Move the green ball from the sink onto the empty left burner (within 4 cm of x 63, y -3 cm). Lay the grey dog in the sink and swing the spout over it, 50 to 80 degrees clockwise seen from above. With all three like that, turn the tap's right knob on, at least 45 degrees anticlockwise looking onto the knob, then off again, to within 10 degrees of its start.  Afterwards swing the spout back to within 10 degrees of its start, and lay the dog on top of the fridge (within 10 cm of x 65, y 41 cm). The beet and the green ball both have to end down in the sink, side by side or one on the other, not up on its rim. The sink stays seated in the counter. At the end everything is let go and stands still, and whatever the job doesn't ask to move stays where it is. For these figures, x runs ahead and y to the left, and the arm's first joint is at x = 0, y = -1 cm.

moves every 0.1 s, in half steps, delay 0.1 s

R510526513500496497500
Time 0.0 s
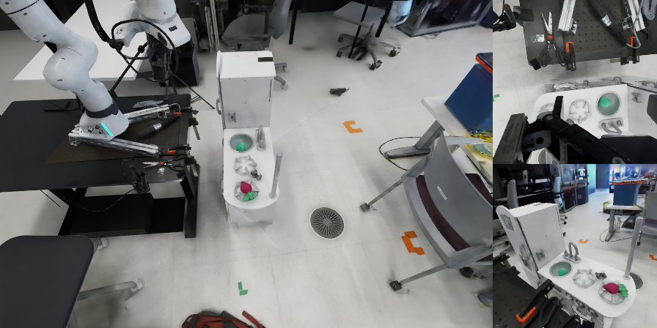C553 R436612421477595521501478598088e341540452

R516550527501492496500
R519554530500490494500
R522566539501488493500
R526570543501486493500
R528578547502484491500
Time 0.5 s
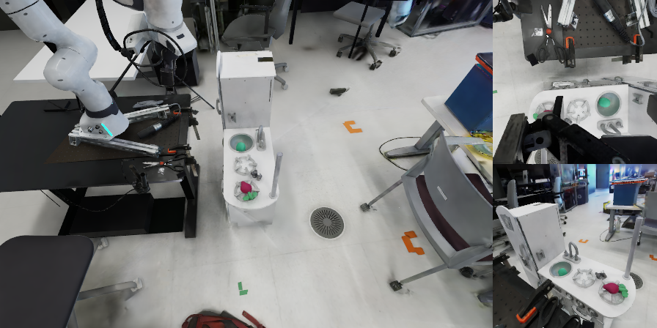C553 R439621425478596519496479598088e342540452

R521558537504488493500
R523560538504488493500
R526564541503486490500
R529572546503484490500
R522556539502488491500
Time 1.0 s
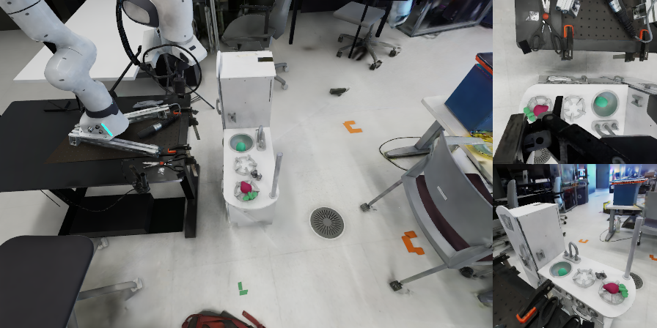C553 R444634432481596518487480597088e344540452

R522560539504488493500
R525564542502488491500
R529572546503486490500
R523558538504488493500
R523560538504488493500
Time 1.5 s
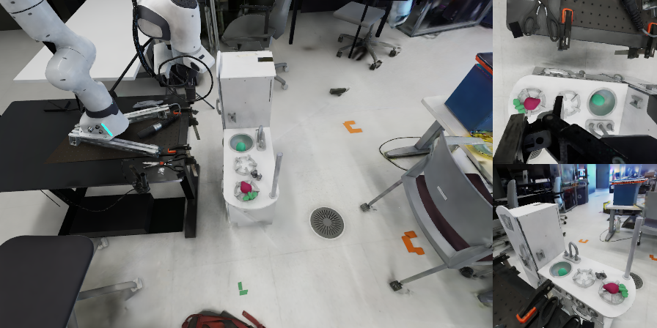C553 R447645438483597516480480596088e348540453

R526564541504488493500
R529574546503486490500
R523558538504488493500
R524562539504488493500
R526564541504486493500
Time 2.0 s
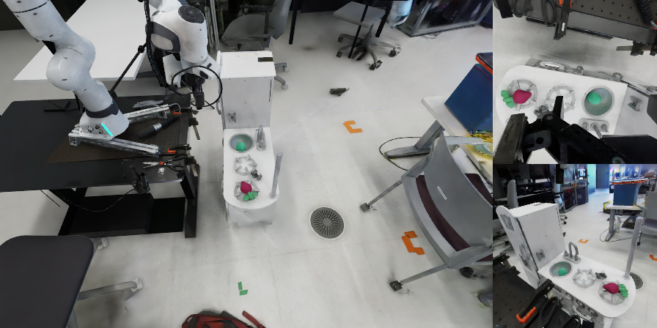C553 R451658445485598515471481594088e355541455

R530572544502486491500
R524558536502488494500
R524562539502488494500
R529566540502488491500
R530574544503486490500
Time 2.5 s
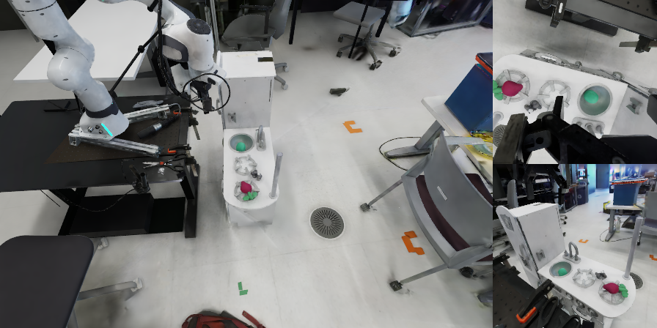C553 R456670452488598514464482591088e362543456

R523558535504488493500
R524562536502488494500
R527566539502488491500
R532574546502486491500
R524560536502488494500
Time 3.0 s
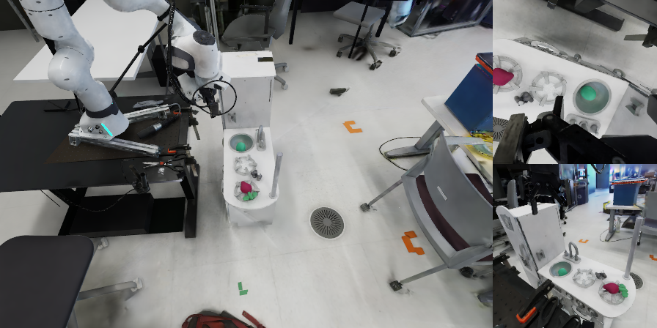C553 R460682459491599514456484588088e371546459

R526564538502488494500
R531566537502486491500
R537572542503486490500
R531558534504488493500
R534562537502488494500
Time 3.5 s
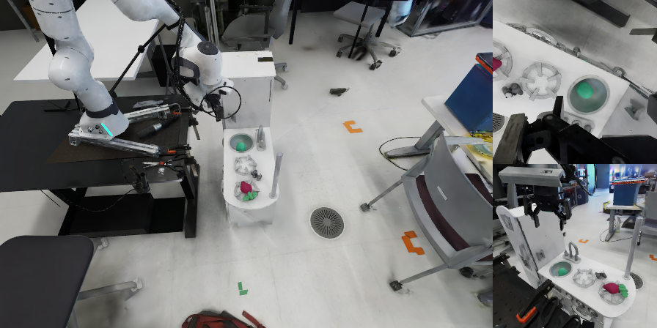C553 R462695466493599513449485585088e380550462

R538566538501488493500
R542574544502486491500
R535560536501488493500
R535566536501488493500
R538570538502488491500
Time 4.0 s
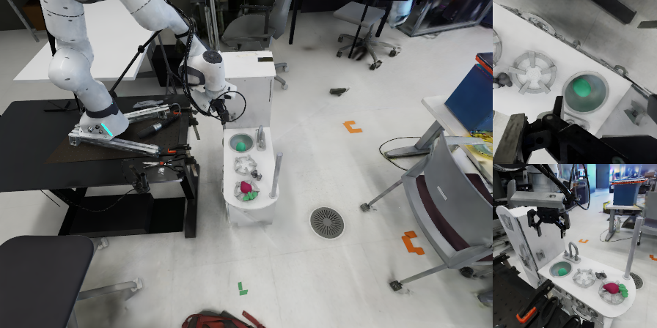C553 R466706472495599512442487581088e390557465

R542576544502486491500
R535560536504490493500
R535566536504488493500
R540570537502488491500
R543578542502486491500
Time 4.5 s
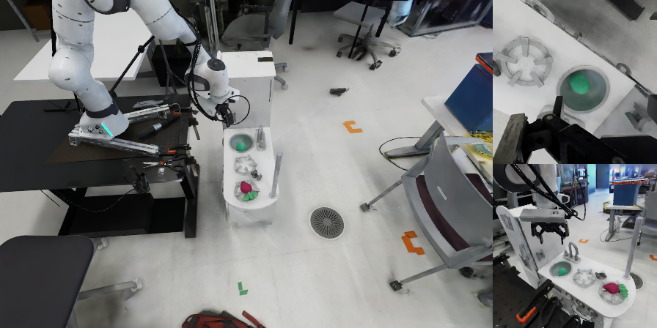C553 R470718479498599512436489576088e398565467

R535562533504490493500
R537566534504488493500
R540570534502488491500
R543578539502486491500
R536564531502490491500
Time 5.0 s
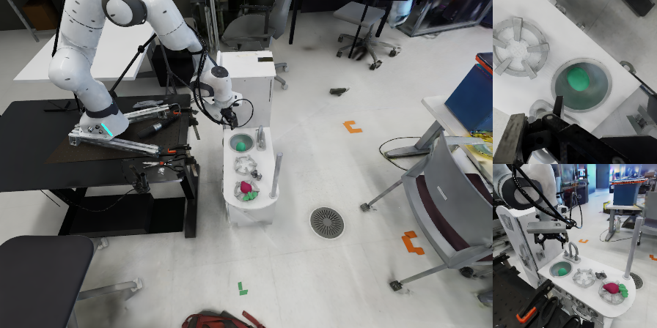C553 R475730486501599513430492571088e406575469

R536570531502488491500
R536576531502488491500
R540584537502486491500
R535566527501488493500
R535572527499486492500
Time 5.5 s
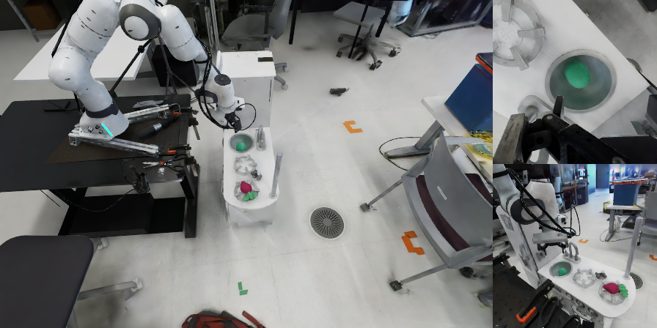C553 R478743492503599514426493566088e412586471

R538578527501486490500
R538582530501484490500
R532570524499486492500
R531566519499486492500
R530558515499488492500
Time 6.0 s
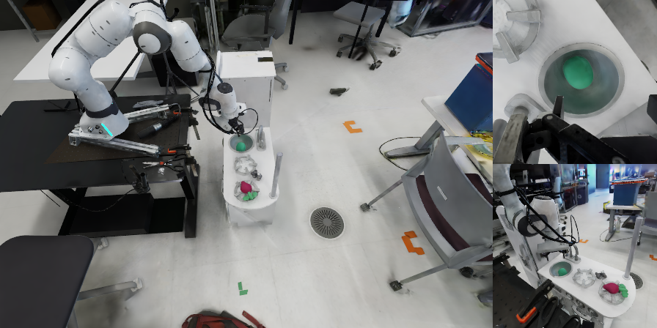C553 R481756496505599514421496561088e417598473

R528550513499488492500
R525544511501490493500
R522538511501490493500
R521532510501492493500
R519526508500492494500
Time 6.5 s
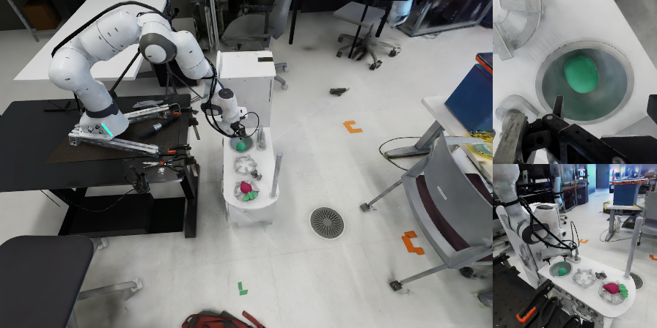C553 R483764497507599514419498558088e419606473

R519524506500494494500
R519522506500494494500
R518522507500492494500
R516518506501494496500
R513512506501494496500
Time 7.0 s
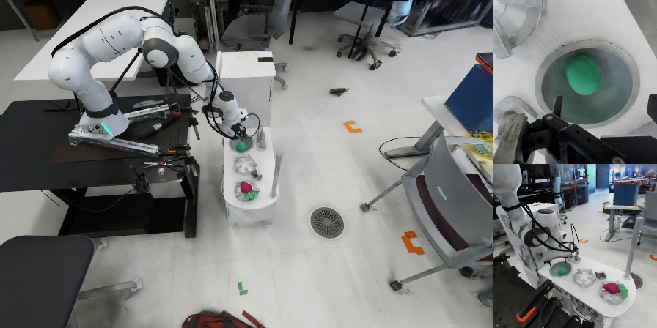C553 R484767498508599514418498557088e419609474

R515508505501496496500
R513504503501496496500
R513502503
R511502502
R509504502
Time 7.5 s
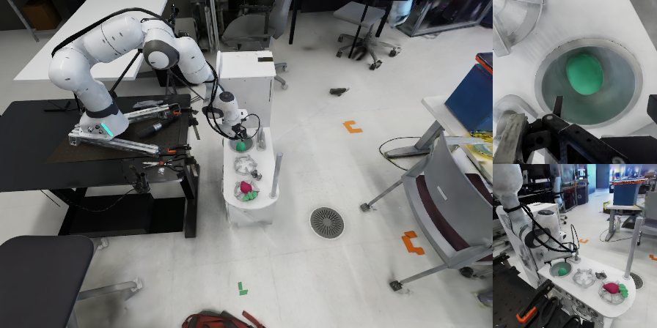C553 R485768498509599514417499556088e419611474

R506504500
hold
hold
hold
hold
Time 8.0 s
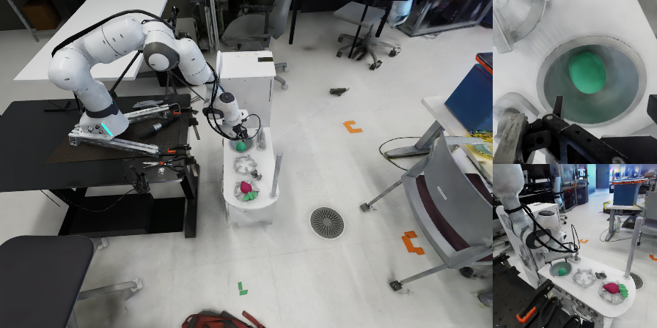C553 R485768498510598515417500555088e420613473

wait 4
R505528504
R510556506
R512558508
R515576510
R518584513
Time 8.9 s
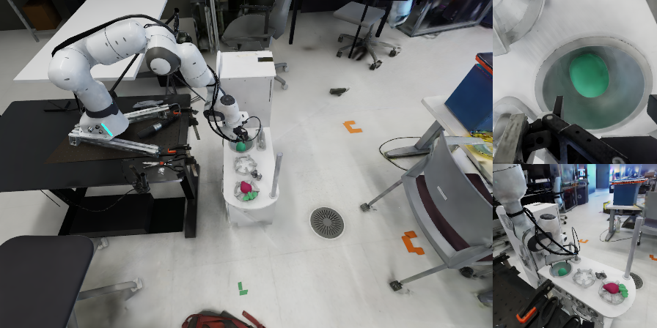C553 R486773499510598515416500555088e420617473

R518568513
R515566513
R514560515
R512554513
R511548512
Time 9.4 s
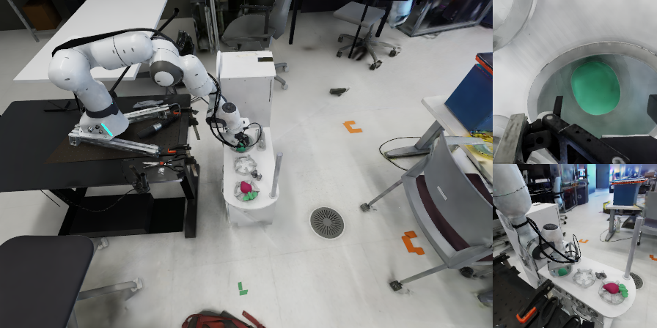C553 R488786500511598516416500555088e419630474

R509542511
R508536509
R506530508
R505522507
R505522507
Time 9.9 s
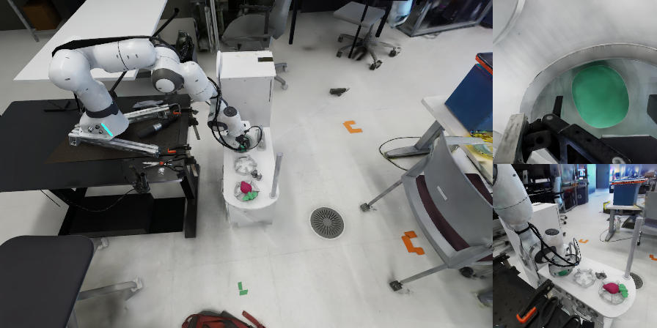C553 R489792501511598516416500555088e418638474

R503522505
R503524505
R502520504496502505500
R500516503496502505500
R500510503496502505500
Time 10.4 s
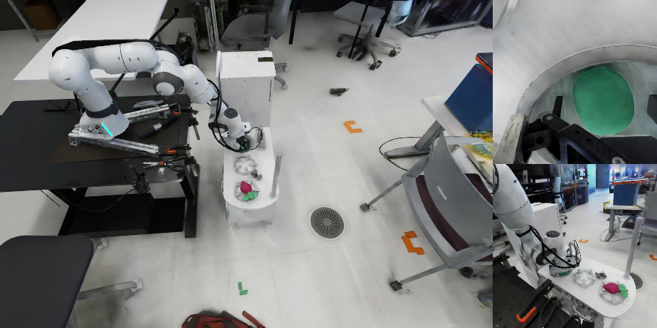C553 R490795502511598517416500554088e417641475

R500506503496502505500
R500504503496502505500
R499504502496502505460
R499502502496502502460
R499502502496500502460
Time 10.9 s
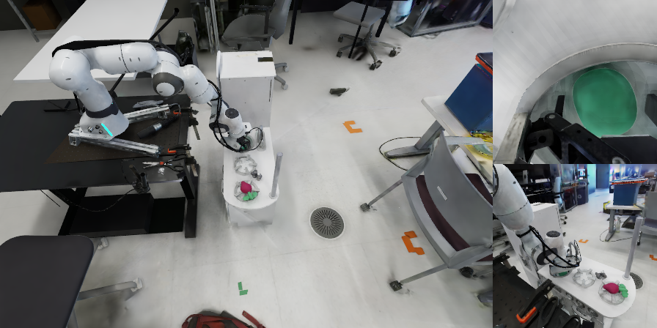C553 R490795502510598516416500555080e417642475

R497502500499500502460
R500500500
R500500500500500500509
R502498501500500500516
R500498500500500500516
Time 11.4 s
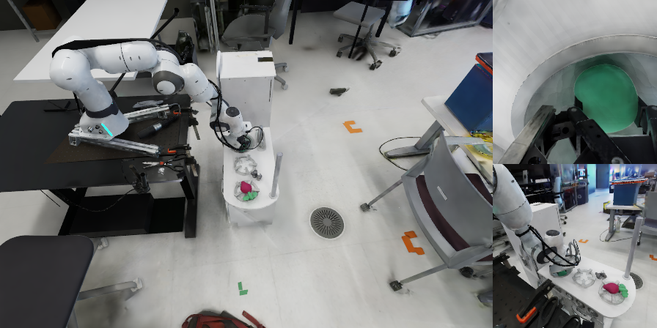C553 R490794503509598515416499555058e417642477

R500500500500500500508
hold
hold
R500500497502500501460
R500500497502500501460
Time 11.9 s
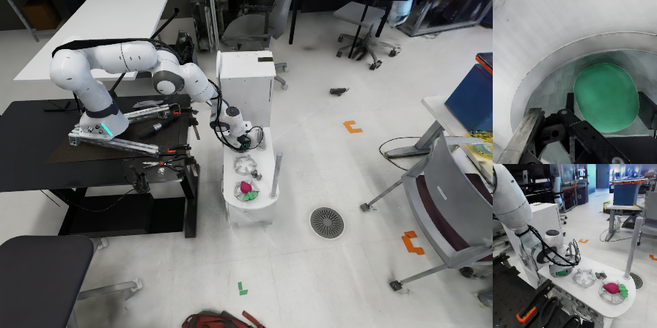C553 R490794503509598515416499555065e417642477

R500500497500500500460
R497500497500500500460
R497500497500500500460
R497500497500500500460
R497500497500500500460
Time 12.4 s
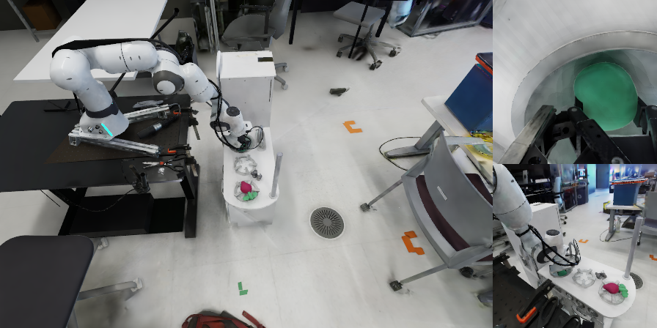C553 R490794503509599515416499555050e417641477

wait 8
R500462500
R500426500
R501388493501510498490
R502358489502520501490
R499356467503534503490
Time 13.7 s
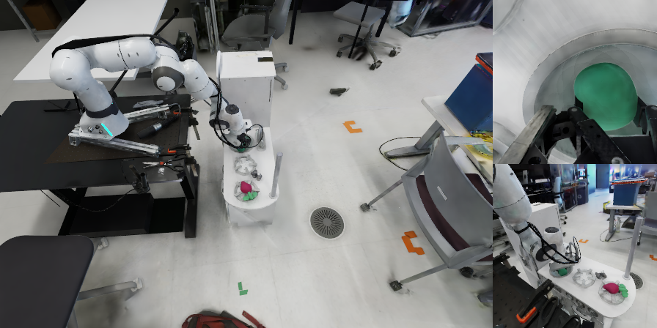C553 R492786502511598514418501557050e418633476

R495366448502546504490
R493396425502552504490
R493424413502552504490
R493448428500542503490
R499464428502542501490
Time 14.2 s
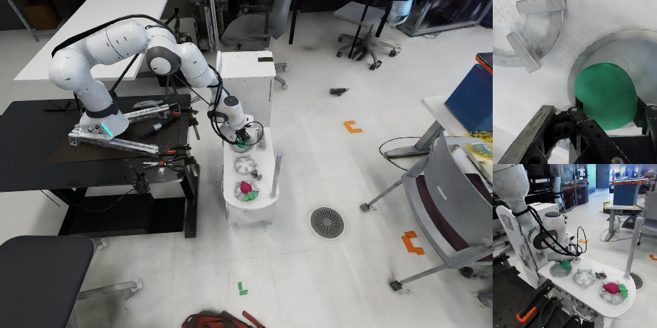C553 R494770490513598512435500576050e420617473

R506474426502544501490
R508478438503538500490
R512480434503540500490
R516482429501544498490
R515482439501540498490
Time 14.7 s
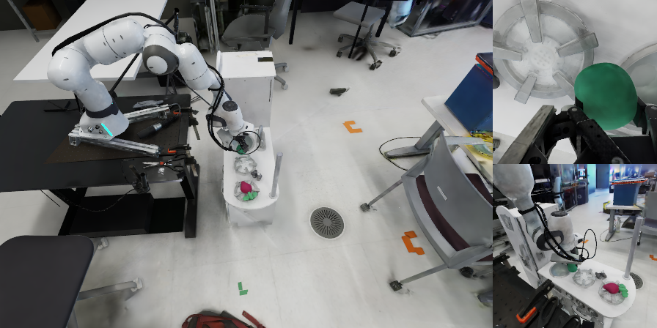C553 R494769475515599508455500589050e420614469

R517488441501538498490
R519492447503536497490
R520494452503536497490
R523496461503530497490
R521506476503524497490
